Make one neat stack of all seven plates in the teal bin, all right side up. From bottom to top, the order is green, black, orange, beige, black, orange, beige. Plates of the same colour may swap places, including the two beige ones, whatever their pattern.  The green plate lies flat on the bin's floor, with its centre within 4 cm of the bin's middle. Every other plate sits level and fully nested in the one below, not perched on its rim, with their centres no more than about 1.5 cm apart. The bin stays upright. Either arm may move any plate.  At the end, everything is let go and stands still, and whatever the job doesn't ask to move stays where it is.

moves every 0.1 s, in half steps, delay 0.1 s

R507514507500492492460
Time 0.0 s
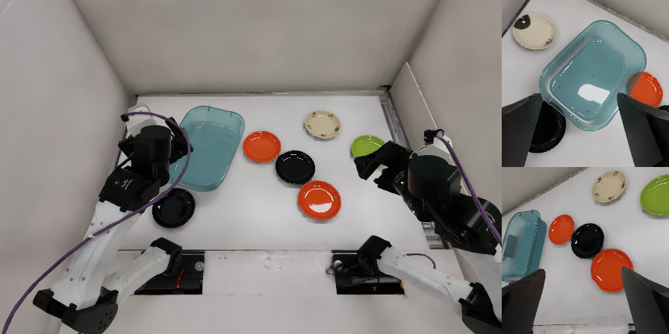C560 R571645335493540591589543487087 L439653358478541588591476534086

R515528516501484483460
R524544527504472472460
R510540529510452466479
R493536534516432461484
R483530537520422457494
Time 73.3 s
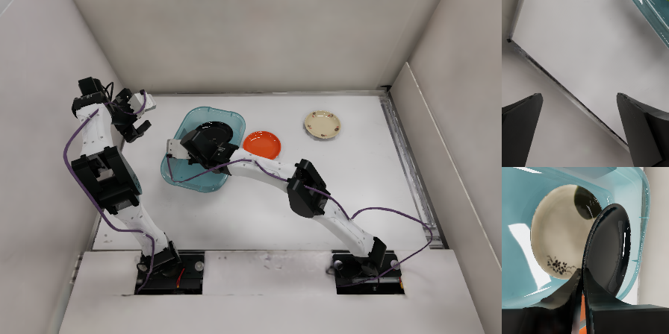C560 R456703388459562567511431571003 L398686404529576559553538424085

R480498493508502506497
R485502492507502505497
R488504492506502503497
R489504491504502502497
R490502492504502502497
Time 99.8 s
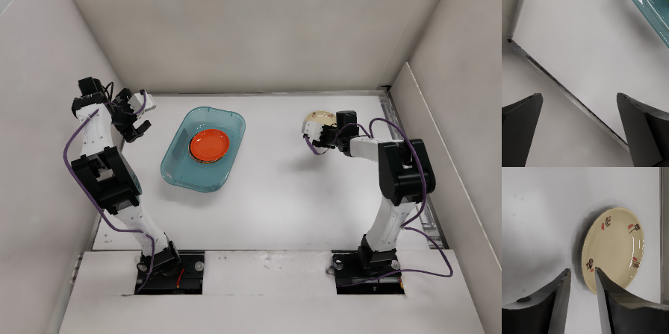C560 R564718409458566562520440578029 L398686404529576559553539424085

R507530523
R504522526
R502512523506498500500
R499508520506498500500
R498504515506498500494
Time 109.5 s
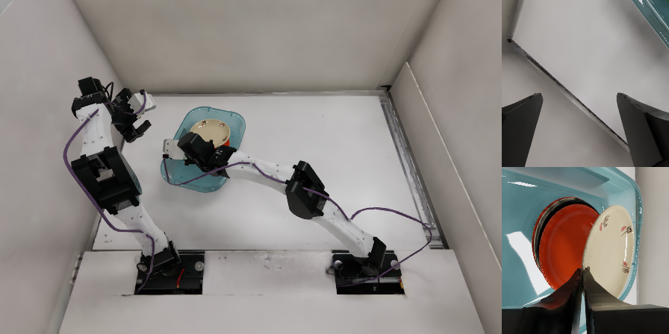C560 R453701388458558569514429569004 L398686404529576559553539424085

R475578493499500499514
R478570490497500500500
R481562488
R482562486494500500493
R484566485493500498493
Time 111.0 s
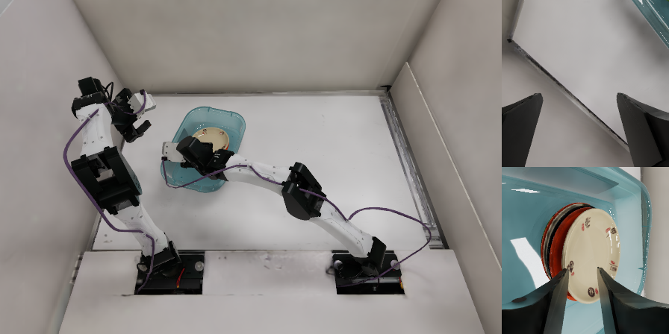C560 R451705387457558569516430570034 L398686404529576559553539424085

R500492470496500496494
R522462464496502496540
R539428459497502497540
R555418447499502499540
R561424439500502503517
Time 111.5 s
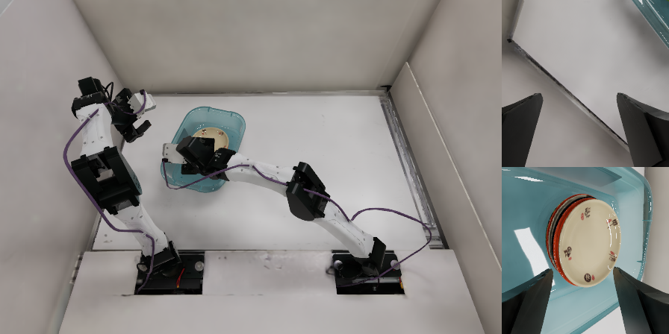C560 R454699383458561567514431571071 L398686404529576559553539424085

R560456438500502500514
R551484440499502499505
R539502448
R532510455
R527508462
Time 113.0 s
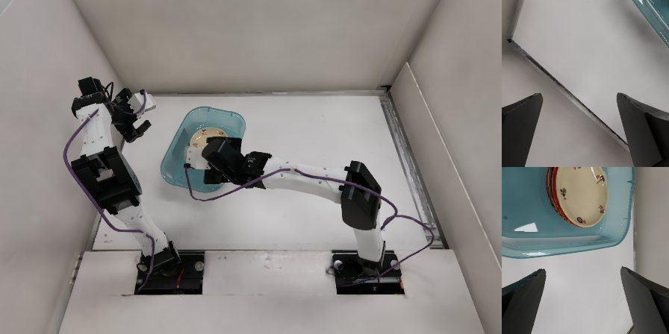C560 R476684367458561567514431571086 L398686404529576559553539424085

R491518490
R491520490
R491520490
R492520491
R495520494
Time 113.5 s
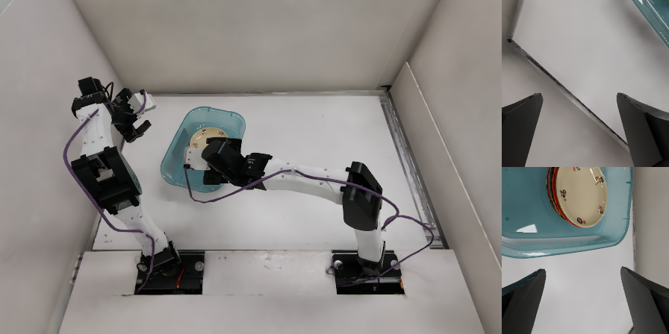C560 R475683366457560568515431571086 L398686404529576559553539424085

R497518500
R500516503
R500516503
R499516501
R499516501
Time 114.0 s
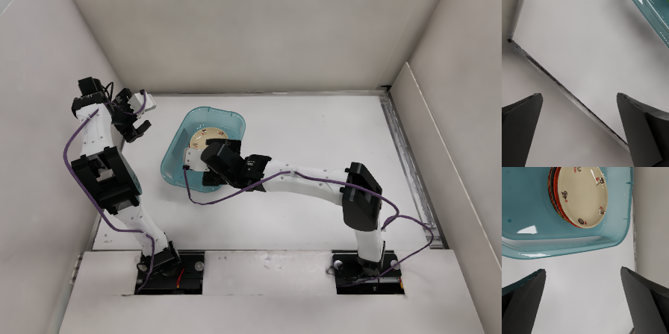C560 R475684366457559568516431570086 L398686404529576559553539424085

R500514500
R500508500
hold
hold
hold
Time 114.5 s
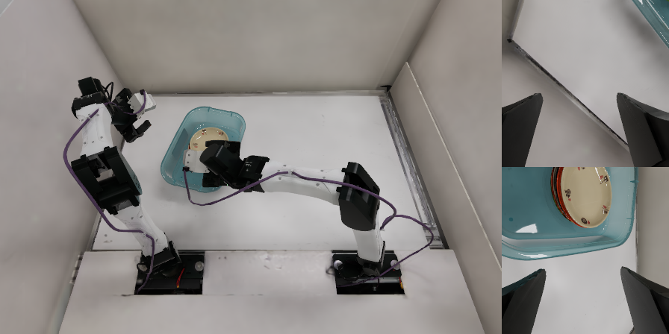C560 R475686366458561568515431571086 L398686404529576559553539424085

hold
hold
hold
hold
hold
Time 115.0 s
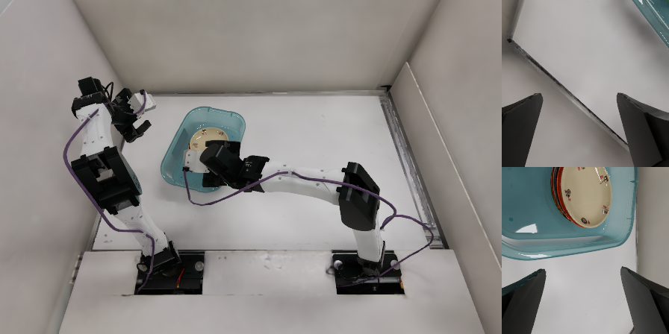C560 R475686366458561568515431571086 L398686404529576559553539424085

hold
hold
hold
hold
hold
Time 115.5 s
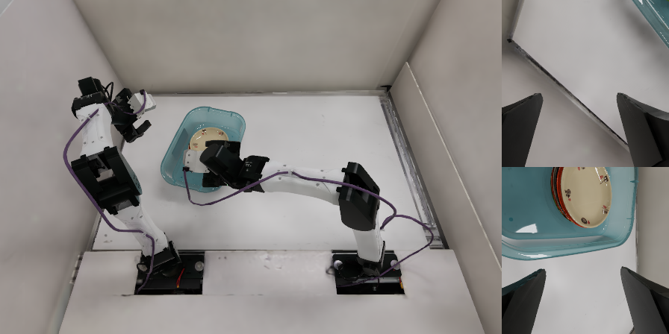C560 R475686366458561568515431571086 L398686404529576559553539424085

done
